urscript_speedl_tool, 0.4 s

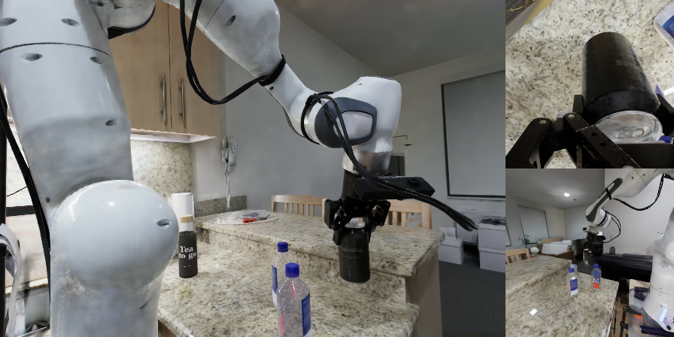R 219 161 562, -6 94 32, -99 -1 -16, 67. Camera 384, 0 -2 100, 100 4 0

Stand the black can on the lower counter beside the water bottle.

speedl(in_tool([0.125, 0.125, 0.030, -0.11, 0.01, -0.31]), a=5)
rq_move(178)
